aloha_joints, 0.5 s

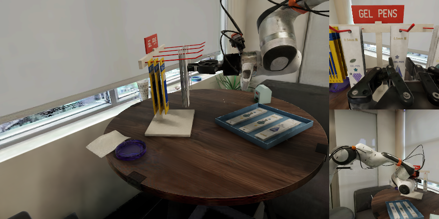R joints 2 19 -12 -106 123 127 47, 796 11 205, 84 54 -1, 54 -84 -1, 32. Camera 302 626 386, 67 -63 -39, -71 -70 -9
[0.031, 0.326, -0.203, -1.852, 2.155, 2.214, 0.814, 0.37]

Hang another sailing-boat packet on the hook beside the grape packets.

[0.020, 0.327, -0.196, -1.854, 2.155, 2.194, 0.804, 0.00]
